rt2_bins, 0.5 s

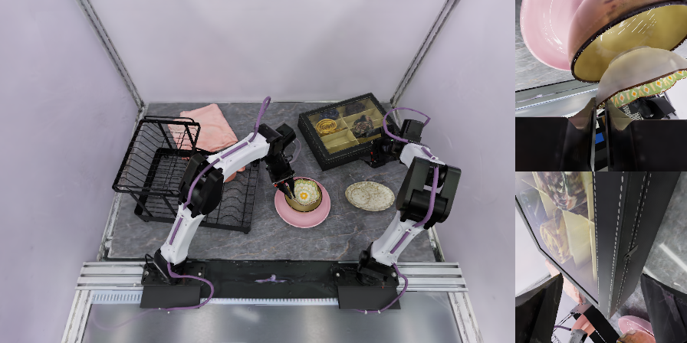R 442 -354 93, 65 25 -71, -67 -25 -70, 84. L 242 -77 109, -30 -39 -87, 28 -91 31, 7. Camera -161 11 969, 50 2 -87, 1 -100 -2

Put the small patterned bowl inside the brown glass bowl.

0 128 128 128 128 128 128 0 131 126 104 132 126 130 255
